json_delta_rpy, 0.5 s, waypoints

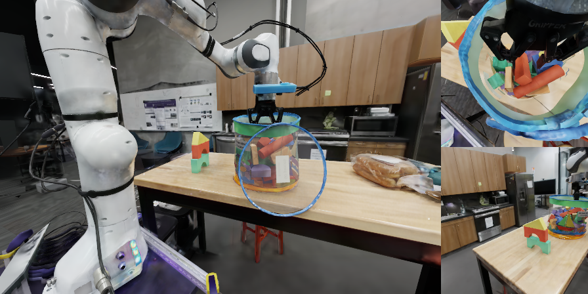R 475 -255 227, 0 0 -100, 50 -86 0, 60. Camera -163 -468 308, 81 55 -21, 55 -83 -4

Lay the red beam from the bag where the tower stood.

{"arm": {"position": {"x": -3.2, "y": 1.8, "z": -45.1}, "rotation": {"roll": 0.0, "pitch": -0.1, "yaw": -1.3}, "grip": 0.67}}
